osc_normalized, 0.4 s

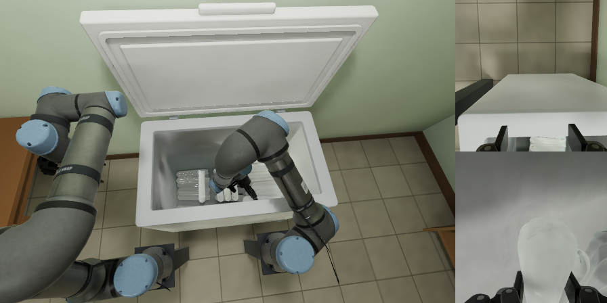R 271 -240 463, -66 -45 -60, 59 18 -79, 44. L 351 409 910, 0 0 -100, 100 0 0, 64. Camera 78 1 1688, 38 -9 -92, -11 -99 5

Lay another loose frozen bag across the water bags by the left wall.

[0.025, 0.008, 0.139, 0.217, -0.020, -0.042, 0.91, 0.000, 0.000, 0.000, 0.000, 0.000, 0.000, -0.46]
